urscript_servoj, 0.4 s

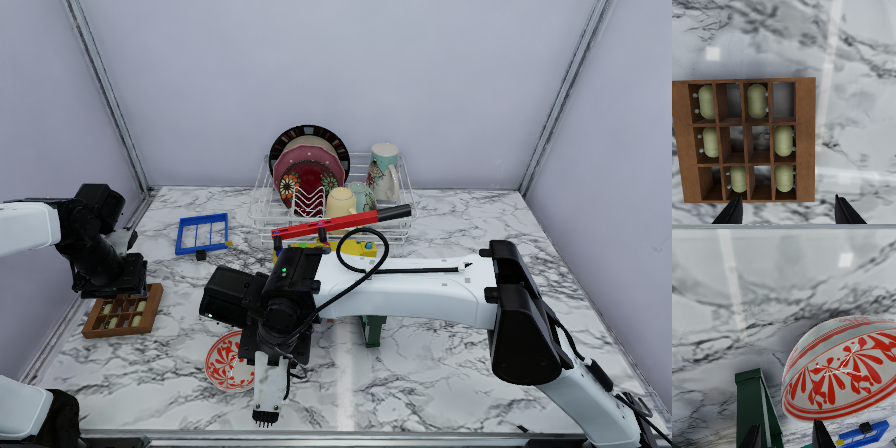R joints 78 137 126 -65 12 -102, 140 107 95, 26 20 -95, -1 98 21, 29. L joints -1 79 50 -46 -2 -7, 273 403 89, 26 3 -97, 12 -99 0, 54. Camera -186 11 652, 77 -1 -64, 0 -100 2
servoj([1.3618, 2.3953, 2.2044, -1.1302, 0.2054, -1.7847]) # right
rq_move(177) # right
servoj([-0.0159, 1.3850, 0.8668, -0.8063, -0.0321, -0.1249]) # left
rq_move(106) # left

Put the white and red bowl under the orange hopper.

servoj([1.3326, 2.4546, 2.1851, -1.0370, 0.1905, -1.8076]) # right
rq_move(174) # right
rq_move(105) # left
